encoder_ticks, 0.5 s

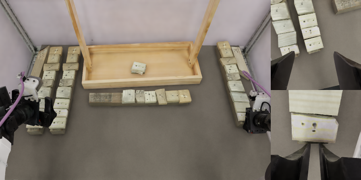R joints -34 94 50 -19 -19 -34, 300 -460 35, 51 4 -86, 8 -100 0, 17. L joints 18 62 55 -40 23 23, 289 343 196, 70 -18 -69, -24 -97 0, 81. Camera -20 6 875, 51 1 -86, 1 -100 -1
1665,3114,2612,1828,1836,1663,17,2254,2752,2670,1597,2311,2307,81

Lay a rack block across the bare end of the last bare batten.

1615,3011,2600,1724,1812,1613,16,2071,2826,2674,1725,2180,2165,86
